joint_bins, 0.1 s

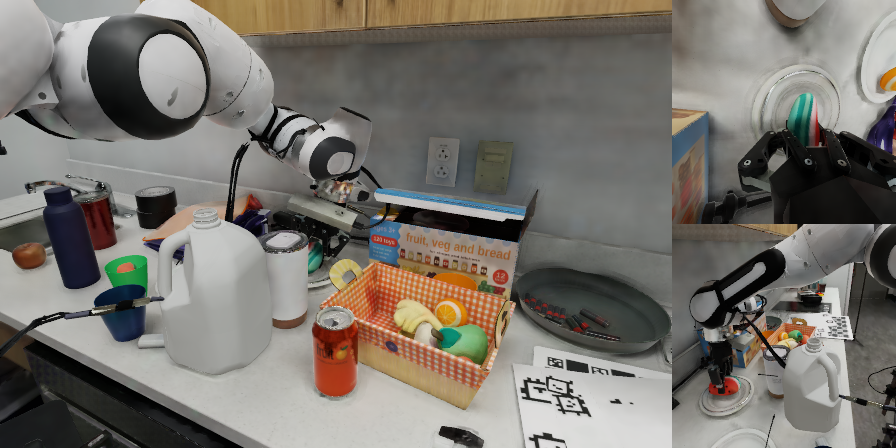R joints 19 59 -4 -62 23 116 -23, 700 275 31, -15 26 -95, -48 82 30, 44. Camera 178 -348 448, 64 67 -38, 72 -70 -1

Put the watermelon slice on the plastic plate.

129 126 127 124 127 130 128 170
